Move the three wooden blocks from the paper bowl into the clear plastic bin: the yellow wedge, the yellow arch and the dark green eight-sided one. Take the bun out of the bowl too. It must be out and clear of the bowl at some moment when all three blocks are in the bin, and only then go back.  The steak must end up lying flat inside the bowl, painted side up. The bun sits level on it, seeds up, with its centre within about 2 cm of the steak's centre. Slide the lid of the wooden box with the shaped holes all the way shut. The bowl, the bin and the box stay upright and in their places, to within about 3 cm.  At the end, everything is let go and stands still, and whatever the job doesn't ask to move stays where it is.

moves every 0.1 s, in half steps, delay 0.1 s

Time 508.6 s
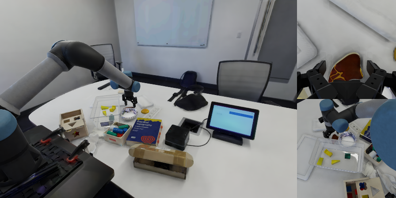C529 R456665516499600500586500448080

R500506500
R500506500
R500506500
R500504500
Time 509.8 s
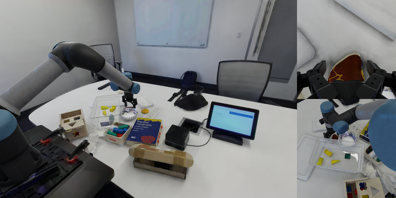C529 R456668515499600500586500448080

hold
hold
R501502501
hold
R501504501
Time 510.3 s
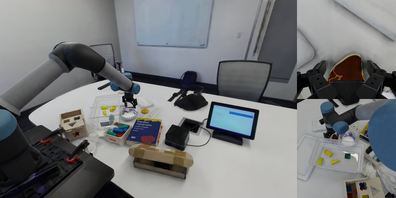C529 R456668515499600500586500448080

hold
R500504500
hold
R500504500
R500504500
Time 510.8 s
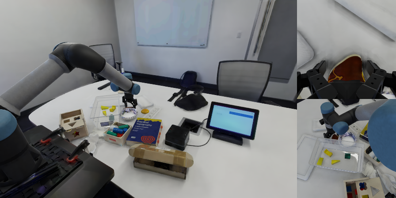C529 R456669516499600500586500448080

R500506500
R500504500
R500504500
hold
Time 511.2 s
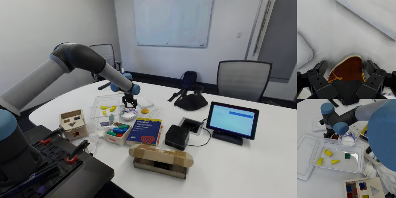C529 R456670516499600500586500448080

R500504500
hold
R500504500
R500500500
hold
R499498499
R499496499
R500494497
R500496497
R499496499
R499496499
R500496497
R500496500
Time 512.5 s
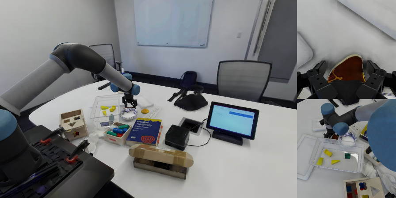C529 R456670515499600500585500448081

hold
R501496501
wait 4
R500494497
R498490496
R497492494
R498496496
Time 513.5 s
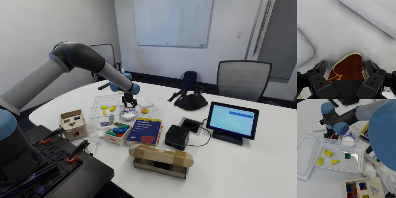C529 R455669515499600500585500448081

R498500496
R498498496
R498498496
R498498496
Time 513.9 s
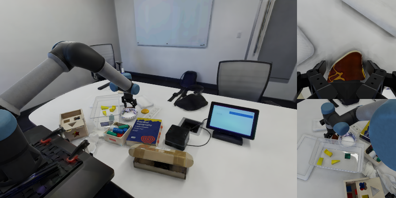C529 R455668514499600500585500448081

R500500494
R500500494
hold
hold
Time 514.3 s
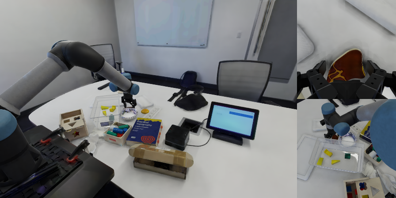C529 R454668513499600500586500448081

R501500501500500500460
R501500501500500500460
R500500500500500500460
R500502497500500500460
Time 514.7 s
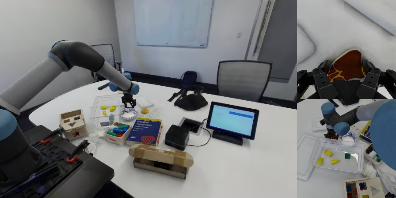C529 R455668513499600500586500448066

R500502497500500500460
R501502499500500500460
R500502500
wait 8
R500498503
R502494507
R505488513
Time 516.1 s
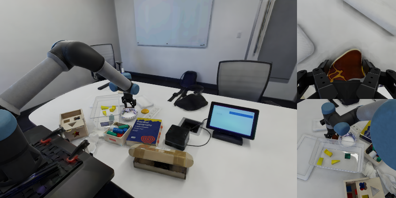C529 R455667514500600500586500448066

R505484515
R505480515
R503476514
R502484510
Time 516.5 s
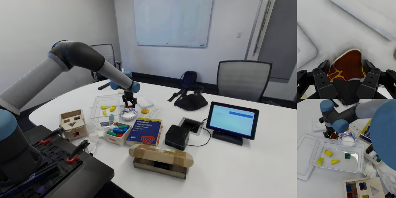C529 R456665516499600500585500448066

R499488507
R497494506
R497494503
R499494504
R497494503
R499494504
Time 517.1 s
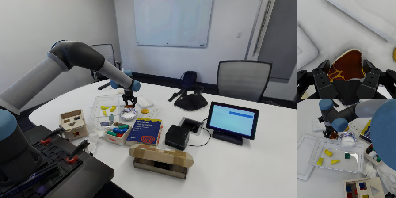C529 R456664517499600500585500448066

hold
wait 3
R500472500
R500448500
R500422492500516500490
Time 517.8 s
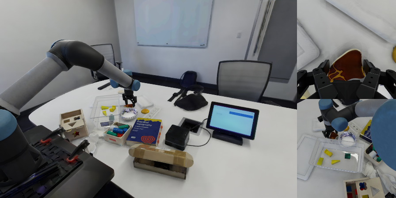C529 R456661517499600500586500448066

R501418484500532500490
R501416469500544500490
R504422460500544500490
R506432443500536500490
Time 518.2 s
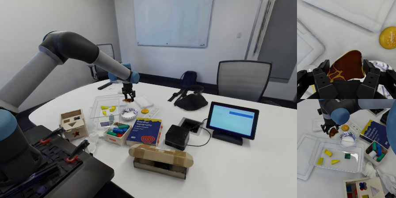C529 R456646514500600500574500433066

R507438436500528500490
R506464454500514500490
R505484480500506500490
R504500498
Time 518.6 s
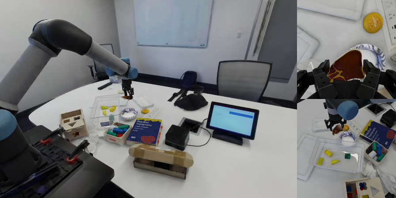C529 R456636505500600500563500422066

R503502497
R503502497
R504502498
R504502498
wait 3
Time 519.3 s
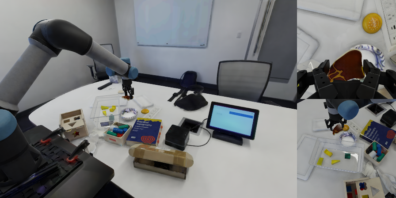C529 R457636505500600500563500422066

hold
R505532477
R511596429
R512648381
R505636385
R500570438
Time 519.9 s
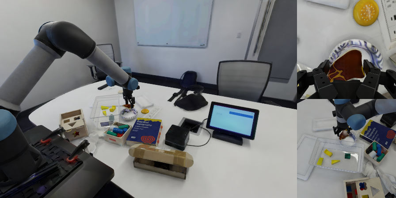C529 R459653491500600500563500422067

R499520483
hold
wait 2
R499512499
R499524499
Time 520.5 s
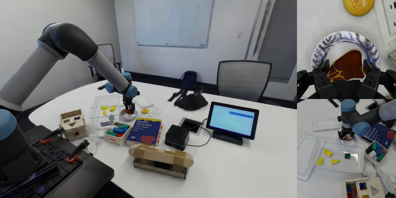C529 R459659486500600500563500422067

R500532500
R500534500
R500524503
R501518501
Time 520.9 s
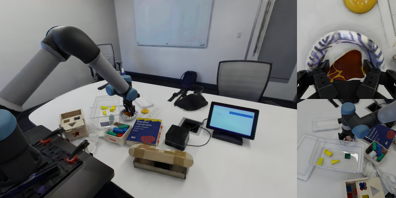C529 R458664486500600500563500422067

R501510501
R500508503
R500506503
R500504503500500500514
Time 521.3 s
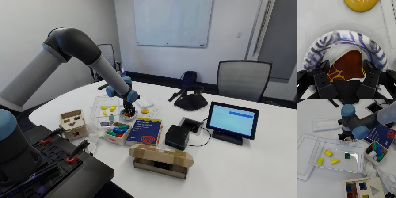C529 R459666486500600500563500422067

R499502501500500500510
R499498501500500500510
R499498501500500500507
R501472501
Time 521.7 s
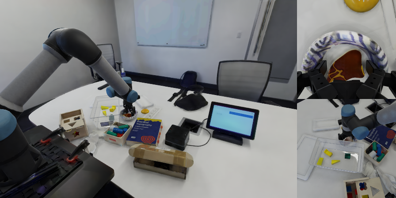C529 R459667486499600500563500422077

R501448501
R519428506510490493500
R536426511519478485500
R557432517526470480500
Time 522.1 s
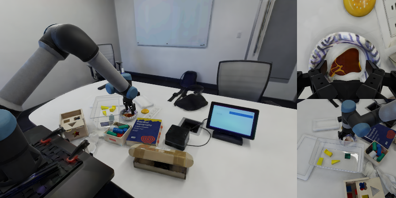C529 R460659487502600503566501425077

R566440520525468482500
R546464512516480488500
R520482505507492495500
R500494500
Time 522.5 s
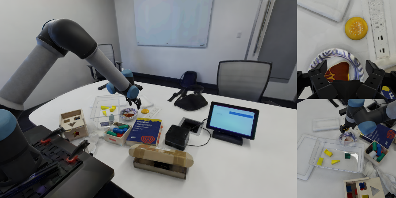C529 R469650489509598517577503436077

R501494501
R501494501
R501494501
R501494501
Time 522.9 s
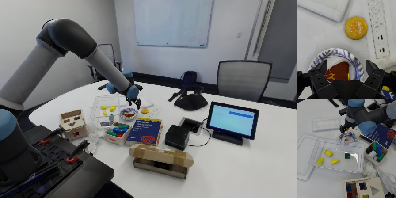C529 R469650489509598517577503436077

hold
hold
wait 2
R512506508506494497500
R539522528518480492500
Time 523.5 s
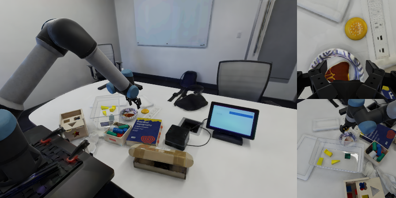C529 R470650489510598517577504436077

R573540548532464483500
R593548553539454476500
R588544543535454470500
R561532526524466476500
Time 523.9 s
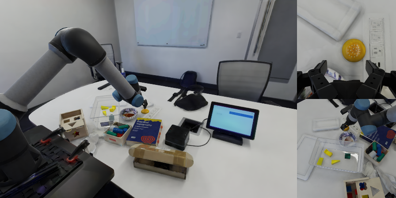C529 R482655497514591538589504455077

R526518510511484488500
R504510501
R499508499
R499506499
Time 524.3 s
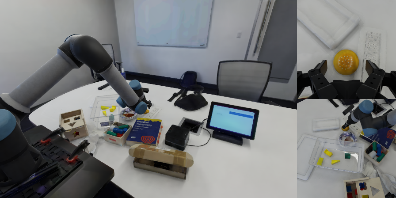C529 R488657499517587547594500465077

R499506499
R500506500
R500504500
hold
hold
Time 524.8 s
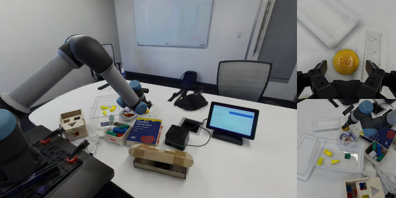C529 R488658499517587547594501465077

hold
R500510506
R503520511
R504528517
R504526517
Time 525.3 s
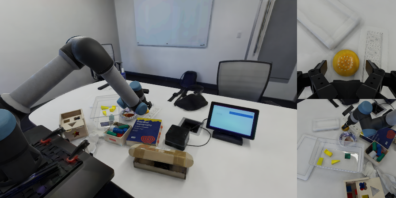C529 R488660501517587547594500465077

R502524515
R502520513
R502516510
R500514508
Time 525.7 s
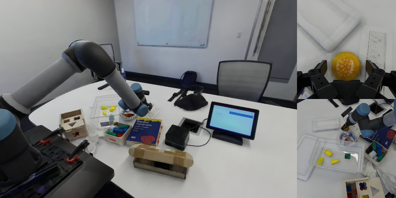C529 R489664503517587547594500465077

R500512508
R500510508
R502508507
R500508506
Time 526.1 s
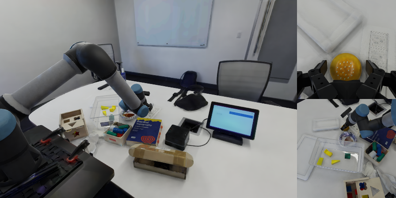C529 R490666504517587547594500465077

R499506504
R497504503
R497502503500500500460
R497502503500500500460
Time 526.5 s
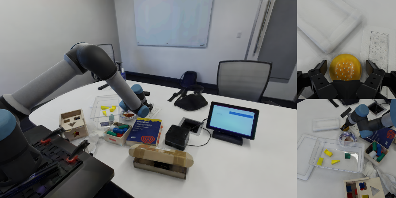C529 R490667504517587547594500465076

R499502501500500500460
R499502501500500500460
R499502501500500500460
R500500500500500500460
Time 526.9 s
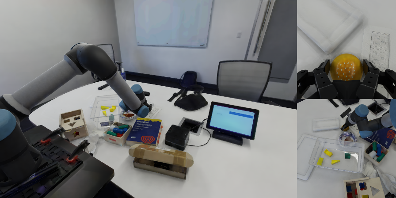C529 R490667505517587547594500465064

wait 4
R499474499
R500448497
R493422480500484500490
R487412467501468499490
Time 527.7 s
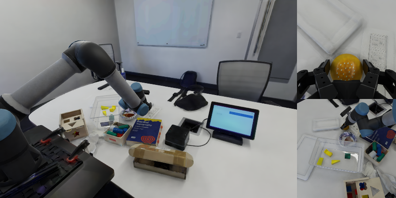C529 R489662504516587547594500466064

R482406454501456499490
R484404453501456499490
R481406450500456500490
R477408449501456499490
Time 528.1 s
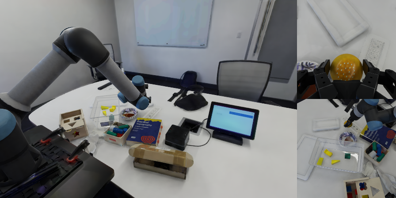C529 R486647496504587549600500491064

R464416445501456499490
R456422441501456499490
R470450462500472500490
R489474485501488499490
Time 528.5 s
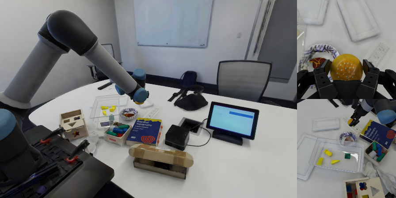C529 R479634486490587549598500519064

R504494501
R503494500
R503494500
R503496500
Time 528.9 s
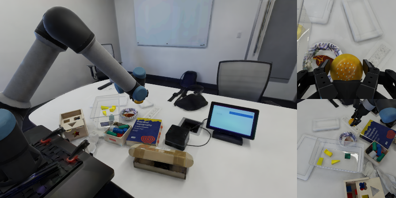C529 R478632485490587549598500521064

R503496500
R501496501
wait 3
R496504502500496500490
R483524504497484500490
R468550506497468500490
R448576507496454499490
R435590506497444500490
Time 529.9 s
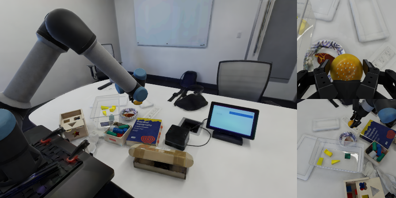C529 R475637486484587546594500533064

R425596505497440500490
R425594502500440503490
R429584500503446503490
R442570498503456503490
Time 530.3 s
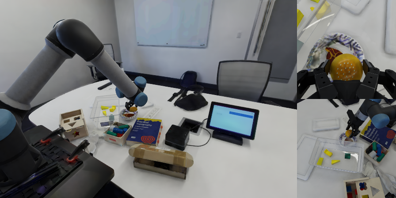C529 R463652486469588537576500565064

R460546499502472504490
R479526500500486503490
R490510499
R493508499
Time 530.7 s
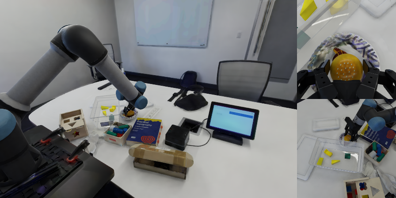C529 R457659486462586533565500576064

R493508499
R494506500
R494506500
R496504499
R497504500
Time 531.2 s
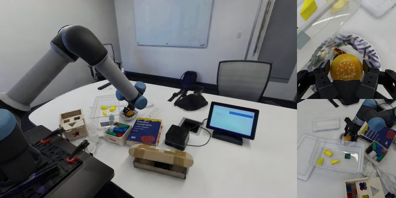C529 R457660486462586532564500577064

hold
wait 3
R497506500
R494512503
R493514505
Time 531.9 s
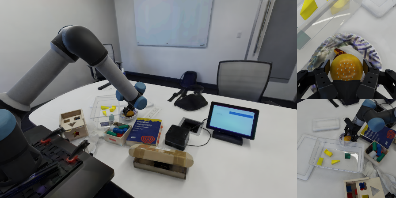C529 R456660486461586532564500577064

R493512505
R497508503
R497506503
R500504503500500500514
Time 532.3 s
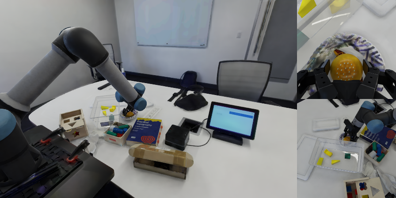C529 R455663487461586532564500577064

R500500503500500500514
R501498501500500500514
R500498500500500500510
R510476493
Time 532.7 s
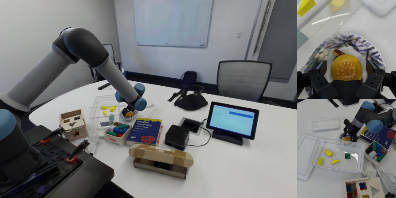C529 R455663487461586532564500577078

R521454484
R530426470488508489460
R534416463477514481460
R521408454469518474460
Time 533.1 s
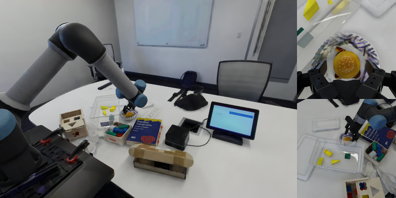C529 R458655484465589529566501575070

R508408450469518474460
R481414444469518474460
R463420442469518474463
R446432440469518474472
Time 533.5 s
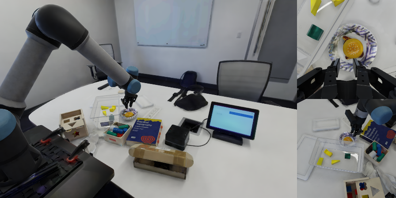C529 R458639475482598513575504566020

R441436440469518474488
R460460464481512485500
R482480484493504493500
hold
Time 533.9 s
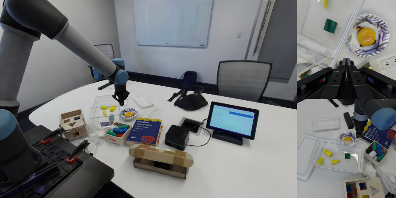C529 R450630466496600499581504559001

hold
hold
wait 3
R483496492497502500499
R438488470493504499499
